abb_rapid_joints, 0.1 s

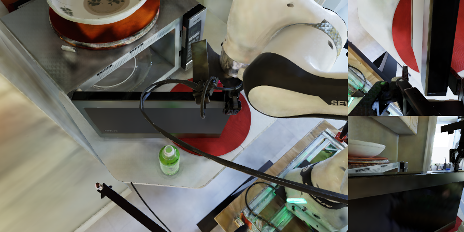R joints 5 -34 12 -154 4 120 144, 338 97 294, -1 -5 -100, 75 -66 3, 56. Camera 191 410 826, 34 -29 -89, -64 -77 0
MoveAbsJ [5.3,-33.7,11.7,-154.4,4.5,119.7,143.5], vmax, fine, tool0;
g_MoveTo 55.7;

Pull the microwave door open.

MoveAbsJ [7.0,-36.5,11.9,-156.2,7.8,119.7,145.3], vmax, fine, tool0;
